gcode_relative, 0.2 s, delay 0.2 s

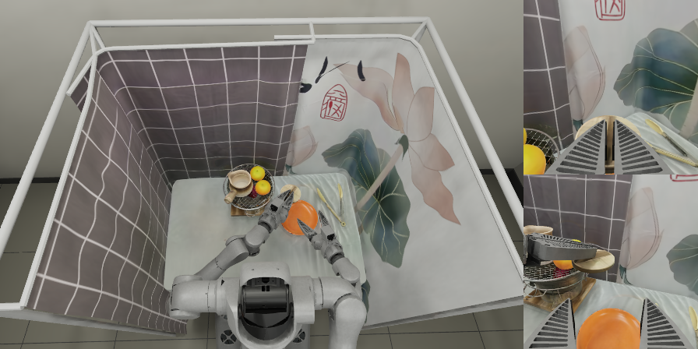R 367 -217 247, 87 29 -40, 32 -95 2, 94. L 475 -137 272, 78 -52 -35, -55 -83 0, 9. Camera -129 17 1517, 49 -2 -87, -3 -100 0

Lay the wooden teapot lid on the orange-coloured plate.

T1 G91 G1 X-4.8 Y-5.4 Z-0.6 A0.3 B0.0 C-1.0 S95.2
T2 G91 G1 X-3.0 Y-6.9 Z-19.1 A0.3 B0.3 C-0.8 S0.0
